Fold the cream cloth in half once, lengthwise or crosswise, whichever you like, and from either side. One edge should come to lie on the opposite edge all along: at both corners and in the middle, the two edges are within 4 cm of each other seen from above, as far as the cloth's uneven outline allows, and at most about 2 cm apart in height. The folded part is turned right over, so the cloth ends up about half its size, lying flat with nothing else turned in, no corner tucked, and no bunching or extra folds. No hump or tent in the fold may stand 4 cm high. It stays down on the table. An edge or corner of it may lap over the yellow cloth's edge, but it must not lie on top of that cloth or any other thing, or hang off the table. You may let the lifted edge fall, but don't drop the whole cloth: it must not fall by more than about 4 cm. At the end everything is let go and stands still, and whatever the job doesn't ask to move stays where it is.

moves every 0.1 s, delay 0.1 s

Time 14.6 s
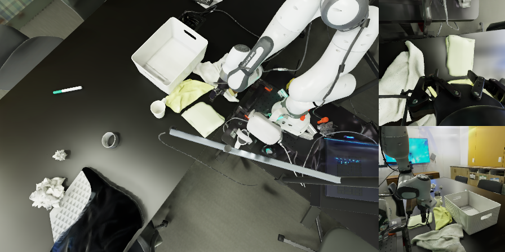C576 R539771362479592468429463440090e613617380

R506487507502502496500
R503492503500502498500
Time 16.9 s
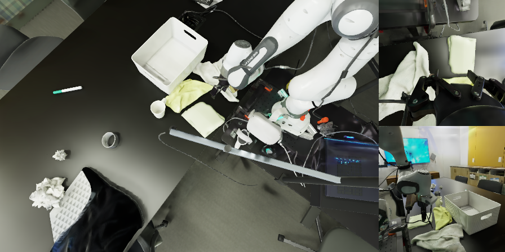C576 R541766365483594472426469440089e616611370

hold
hold
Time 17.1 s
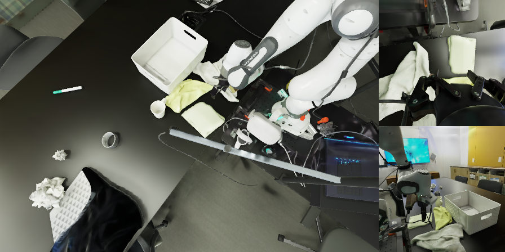C576 R541766365483594472426469440089e616611370

hold
hold
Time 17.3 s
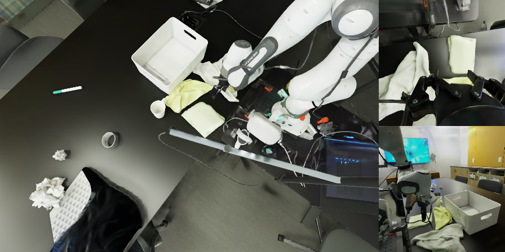C576 R541766365483594472426469440089e616611370

hold
hold
